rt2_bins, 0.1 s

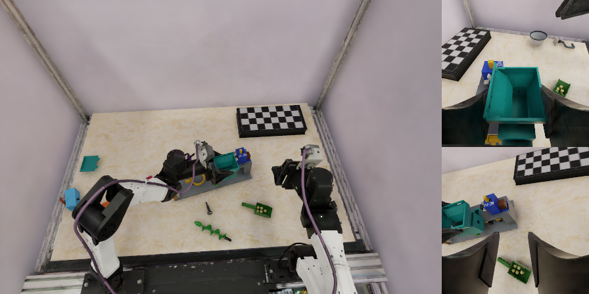R 282 -272 229, 94 20 -29, 10 -95 -30, 46. L 339 -93 179, 24 -97 -2, -97 -24 0, 66. Camera -131 -43 983, 56 -3 -83, -6 -100 0

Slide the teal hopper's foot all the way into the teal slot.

0 128 128 128 128 128 128 123 128 128 128 128 128 128 185
